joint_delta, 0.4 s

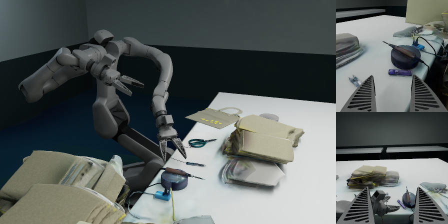R joints -136 -30 103 -167 135 -57 -37, 352 -334 385, 93 0 -38, -1 -100 -3, 119. L joints 4 -4 119 -76 -106 0 28, 551 -336 54, 52 -63 -57, -77 -64 1, 99. Camera 997 -1668 808, -32 88 -34, 94 34 0

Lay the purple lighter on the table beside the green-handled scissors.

L529430500607509515463502
